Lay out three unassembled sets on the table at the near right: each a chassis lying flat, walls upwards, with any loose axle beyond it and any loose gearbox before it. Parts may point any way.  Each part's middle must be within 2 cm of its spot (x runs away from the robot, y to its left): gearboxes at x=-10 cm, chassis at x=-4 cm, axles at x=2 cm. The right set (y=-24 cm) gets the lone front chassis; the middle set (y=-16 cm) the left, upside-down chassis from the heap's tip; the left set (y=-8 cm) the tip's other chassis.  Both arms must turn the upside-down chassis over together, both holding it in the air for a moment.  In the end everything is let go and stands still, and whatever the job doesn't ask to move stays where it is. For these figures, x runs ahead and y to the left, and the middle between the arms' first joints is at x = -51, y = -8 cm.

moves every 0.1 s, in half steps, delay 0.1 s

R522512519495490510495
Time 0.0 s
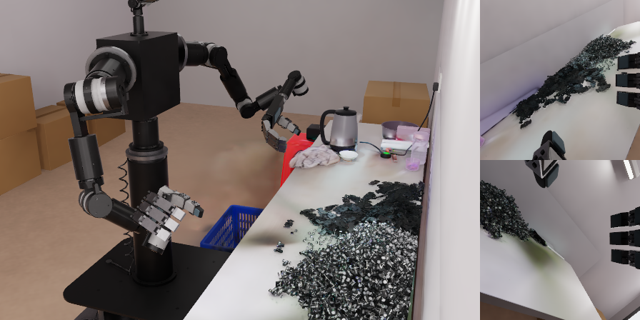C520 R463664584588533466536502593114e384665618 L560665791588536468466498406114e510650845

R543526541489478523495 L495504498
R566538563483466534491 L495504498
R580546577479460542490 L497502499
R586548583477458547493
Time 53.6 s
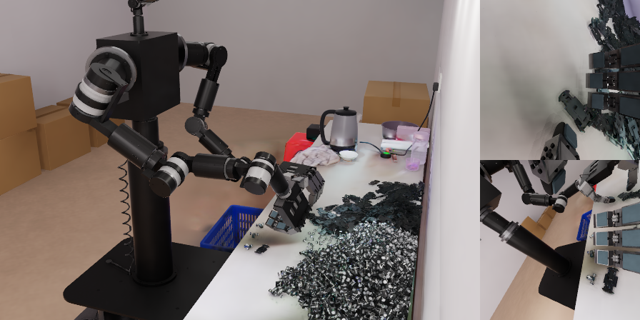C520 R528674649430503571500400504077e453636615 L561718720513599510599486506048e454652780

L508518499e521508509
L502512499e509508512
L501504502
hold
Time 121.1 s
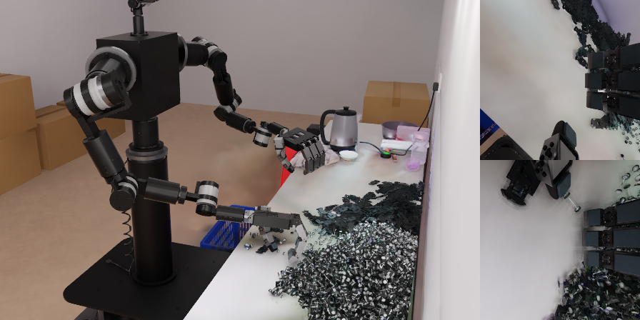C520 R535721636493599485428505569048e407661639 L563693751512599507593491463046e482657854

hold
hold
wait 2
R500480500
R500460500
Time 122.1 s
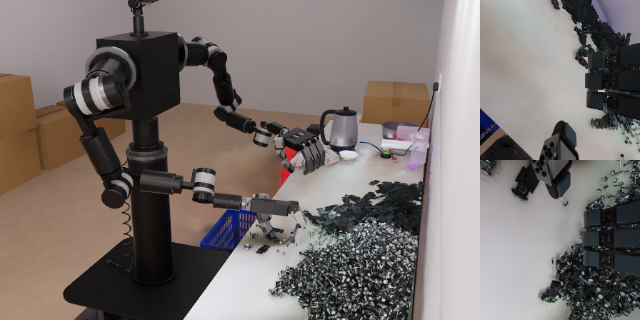C520 R532707632494599484428507570048e401660645 L563693751512599507593491463046e482657854

R421468410503504497500
R426468410503504497500
R442476430e451502478
R458484450499502498500e466498489
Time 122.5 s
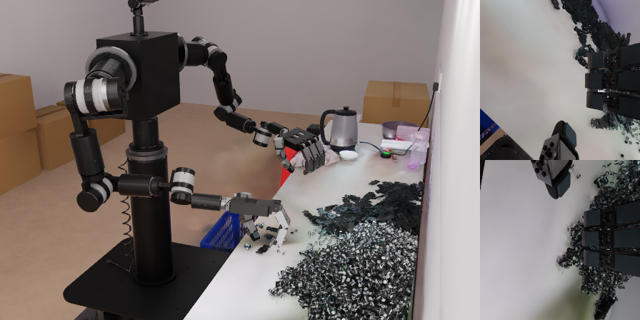C520 R518700616497599486431507572048e388662640 L563693751512599507593491463046e482657854

R480492482
R495498498
hold
hold
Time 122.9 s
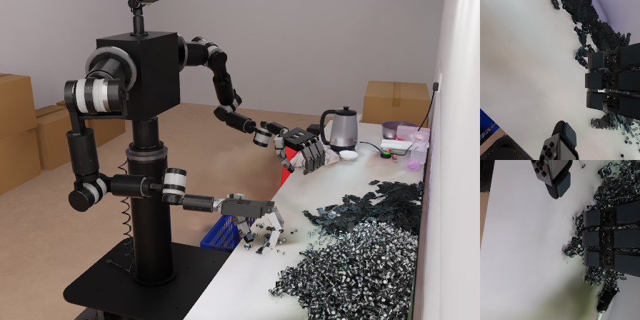C520 R513698609497599486432508573048e384662639 L563693751512599507593491463046e482657854

hold
hold
hold
hold
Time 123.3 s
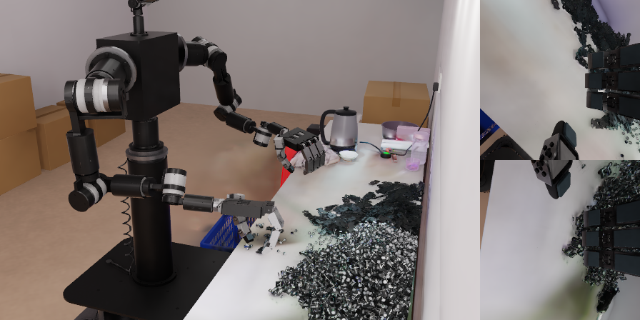C520 R513698609497599486432508573048e384662639 L563693751512599507593491463046e482657854

hold
hold
hold
hold
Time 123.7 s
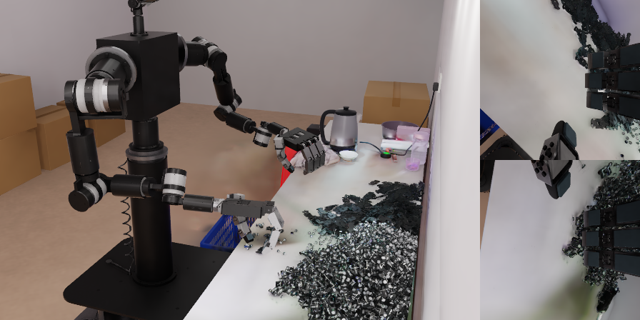C520 R513698609497599486432508573048e384662639 L563693751512599507593491463046e482657854

hold
hold
hold
hold
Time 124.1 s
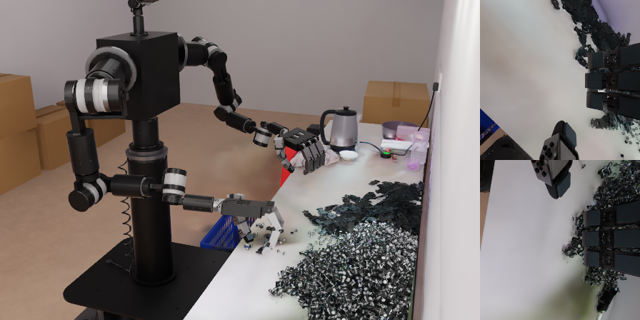C520 R513698609497599486432508573048e384662639 L563693751512599507593491463046e482657854

done
